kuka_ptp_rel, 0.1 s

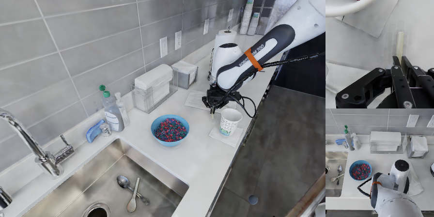R joints -25 25 21 -124 -16 149 47, 568 -37 34, 1 0 -100, 66 75 1, 10. Camera 156 507 584, 67 -39 -63, -53 -85 -4

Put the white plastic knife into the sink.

PTP_REL {A1 0.68, A2 -0.82, A3 0.69, A4 -0.04, A5 0.28, A6 -0.71, A7 1.80}
GRIP(0.0)
